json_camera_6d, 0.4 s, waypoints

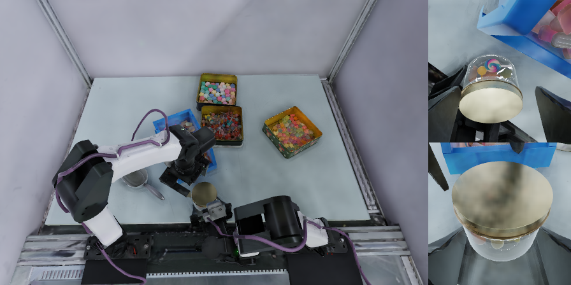R -27 209 854, -32 -76 56, 95 -27 16, 80. L -66 137 831, -8 48 87, 52 -73 45, 84. Camera 859, 1 -53 -85
{"right": {"position": [-0.027, 0.209, 0.854], "rotation": [-0.030, -0.587, -0.809, 0.948, -0.273, 0.163], "gripper": 0.080}, "left": {"position": [-0.066, 0.137, 0.831], "rotation": [-0.851, -0.488, 0.191, 0.518, -0.726, 0.451], "gripper": 0.084}}

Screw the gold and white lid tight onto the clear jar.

{"right": {"position": [-0.027, 0.209, 0.854], "rotation": [-0.029, -0.587, -0.809, 0.948, -0.273, 0.163], "gripper": 0.040}, "left": {"position": [-0.073, 0.148, 0.829], "rotation": [-0.901, -0.413, 0.132, 0.422, -0.764, 0.487], "gripper": 0.084}}
